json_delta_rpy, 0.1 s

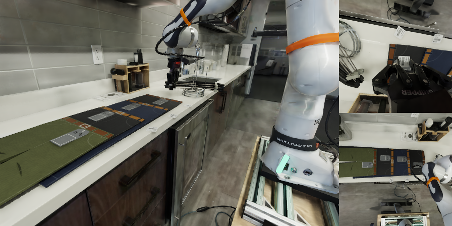R 588 -161 301, 2 2 -100, -19 98 1, 39. Camera 80 649 523, 50 -78 -37, -83 -55 3

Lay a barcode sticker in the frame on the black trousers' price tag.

{"arm": {"position": {"x": 8.6, "y": 8.1, "z": 1.1}, "rotation": {"roll": -0.1, "pitch": 0.1, "yaw": -0.9}, "grip": 0.32}}
